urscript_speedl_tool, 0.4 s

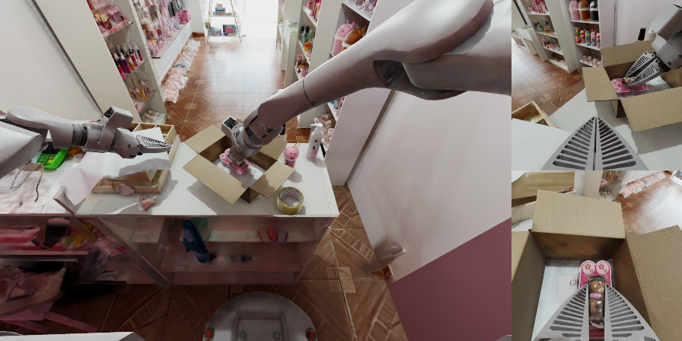R -84 569 597, -30 81 50, 67 -20 72, 24. L -312 486 558, 57 63 53, 64 7 -76, 0. Base. Head 0 47. Camera 624, 0 74 68, 100 0 0

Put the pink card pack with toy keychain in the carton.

speedl(in_tool([0.001, -0.004, 0.027, 0.00, 0.01, 0.00]), a=5) # right
rq_move(227) # right
speedl(in_tool([0.000, 0.000, 0.000, 0.00, 0.00, 0.00]), a=5) # left
rq_move(255) # left
set_base([0.000, 0.000, 0.000])
set_head([0.00, 0.00])
